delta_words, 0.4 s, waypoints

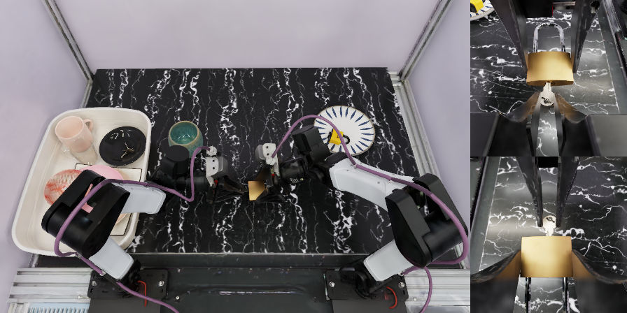R 46 848 404, -90 43 -8, -6 6 100, 57. L -3 848 405, 98 19 3, 4 -3 -100, 19. Camera 962, -2 86 51, 100 2 0

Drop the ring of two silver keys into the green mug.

R right 2 down 1 tipaway 0 close 40 L left 24 near 2 cw 1 close 19
